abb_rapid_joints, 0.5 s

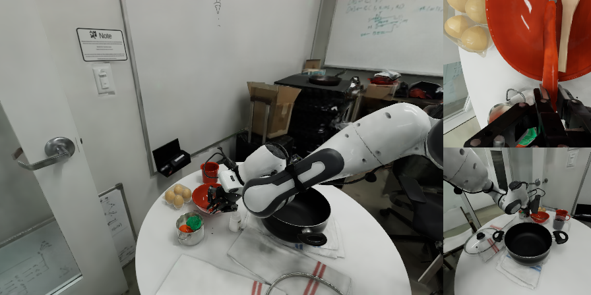R joints -8 99 24 -42 -8 171 -124, 833 67 65, 54 22 -81, -74 -33 -59, 14. Camera 449 519 631, 53 -71 -46, -80 -60 1
MoveAbsJ [-8.0,99.4,23.9,-41.7,-8.1,171.1,-124.3], vmax, fine, tool0;
g_MoveTo 13.9;

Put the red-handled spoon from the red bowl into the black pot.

MoveAbsJ [-9.5,90.2,21.3,-55.9,-8.1,176.3,-121.1], vmax, fine, tool0;
g_MoveTo 0.0;
